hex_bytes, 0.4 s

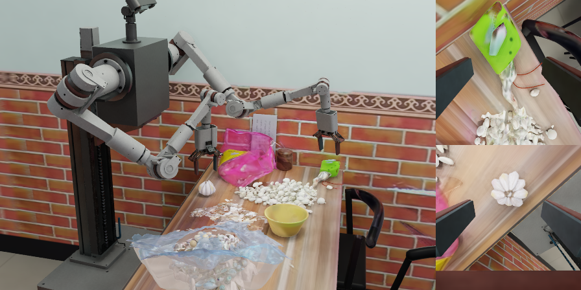R -47 810 1900, 0 100 1, -87 0 -49, 77. L 476 785 2062, 17 98 10, 67 -4 -74, 78. Camera 904, 0 34 94, 100 0 0

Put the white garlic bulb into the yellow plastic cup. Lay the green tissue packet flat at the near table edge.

80080080080080080000B82175685485C7DA7E2001
